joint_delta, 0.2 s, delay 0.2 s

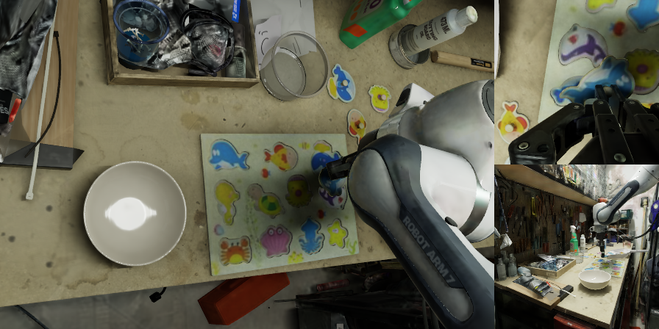R joints -54 25 27 -109 -25 130 -27, 530 -333 63, -8 -12 -99, -23 97 -10, 11. Camera 444 203 715, 13 -48 -87, -6 -88 48

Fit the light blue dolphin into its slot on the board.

R637440451436524515942489
